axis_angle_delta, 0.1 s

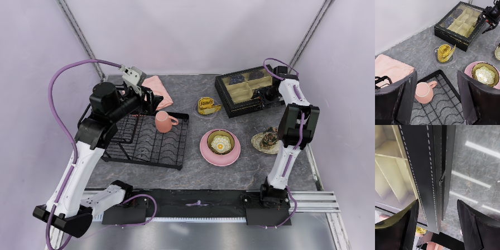R 466 -319 94, 29 8 -95, -93 -23 -30, 57. L 288 146 404, 78 -60 -19, -61 -79 0, 57. Camera -161 11 969, 50 2 -87, 1 -100 -2

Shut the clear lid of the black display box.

right position: -0.8 0.2 -2.2; rotation: -0.42 0.88 0.23 2.4; gripper: 5.6
left position: 0.0 0.0 0.0; rotation: 0.55 0.59 -0.59 0.1; gripper: 5.7
